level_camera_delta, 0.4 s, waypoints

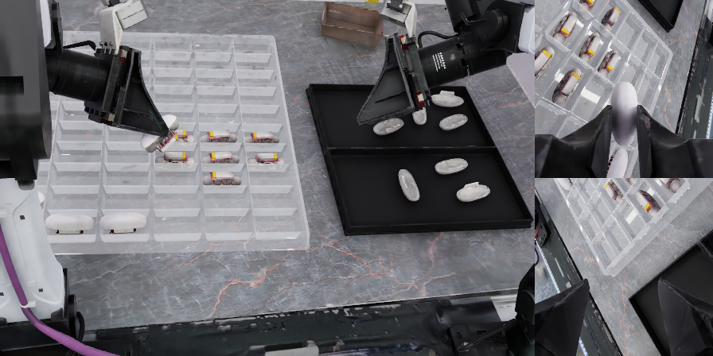R 235 566 602, -84 55 -1, 41 64 65, 66. L -59 586 555, 88 41 24, 46 -59 -66, 22. Camera 713, 12 77 63, 99 -16 0

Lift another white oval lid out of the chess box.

R535525490518470469510 L460510460519533528478
